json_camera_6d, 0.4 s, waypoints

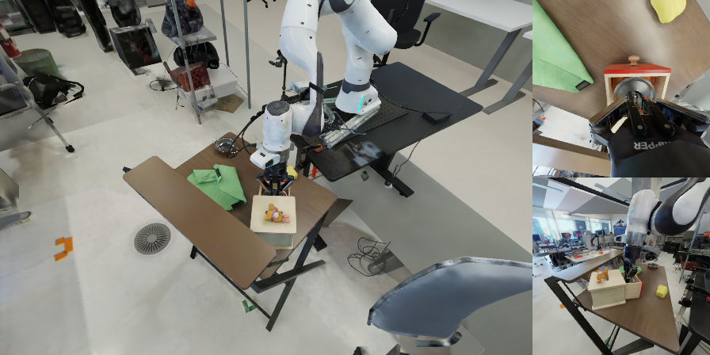R 32 62 1013, -1 77 63, 100 6 -6, 18. Camera 895, 0 -65 -76
{"arm": {"position": [0.032, 0.062, 1.013], "rotation": [0.082, -0.631, 0.772, 0.997, 0.059, -0.058], "gripper": 0.018}}

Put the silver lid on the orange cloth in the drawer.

{"arm": {"position": [0.031, 0.052, 1.007], "rotation": [0.065, -0.594, 0.802, 0.998, 0.047, -0.046], "gripper": 0.050}}
